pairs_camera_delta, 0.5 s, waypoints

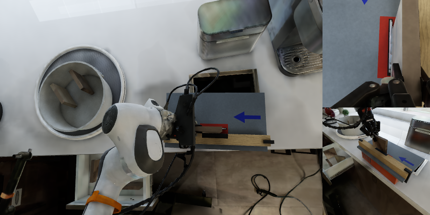R 126 74 699, 71 14 69, -1 98 -19, 17. Camera 881, -16 -18 -97

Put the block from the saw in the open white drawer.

position x=-69 y=-1 z=+11 rotation rx=+0.1 ry=-0.6 rz=+0.5 grip=-17
